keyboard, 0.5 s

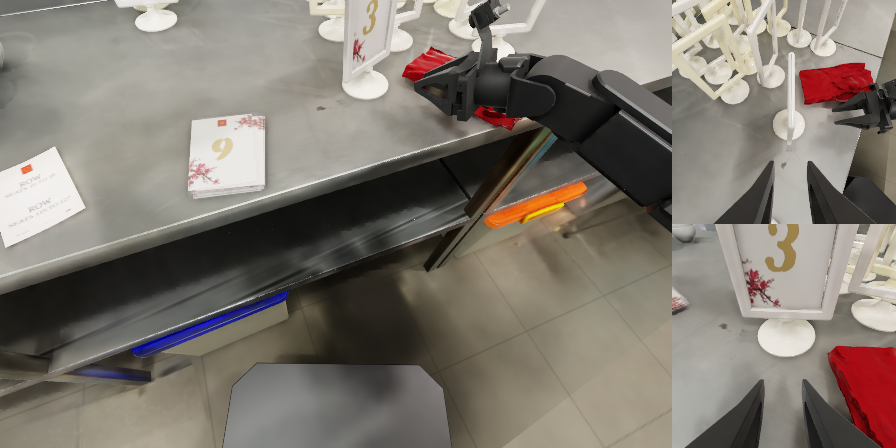R 153 306 445, -73 37 57, 63 2 78, 28. L -21 91 443, 49 71 51, 73 -2 -68, 24. Base. Camera 366, 2 87 50, 100 -2 0

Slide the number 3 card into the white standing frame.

R> d3 r1 s4 i1 j1 L> a2 r2 s2
